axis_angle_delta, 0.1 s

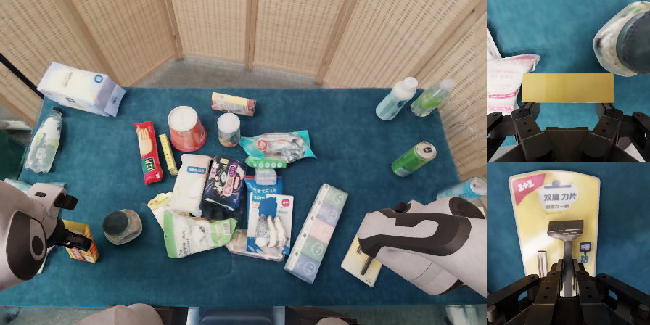R 241 -375 31, -12 7 -99, -51 -86 0, 10. L 203 427 103, -11 2 -99, -14 -99 0, 69. Camera 147 2 851, 38 1 -93, 6 -100 2

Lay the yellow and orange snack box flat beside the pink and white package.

right position: 0.0 0.0 0.0; gripper: 0.0
left position: 1.3 0.3 -0.2; rotation: 0.09 0.02 1.00 0.5; gripper: 6.9
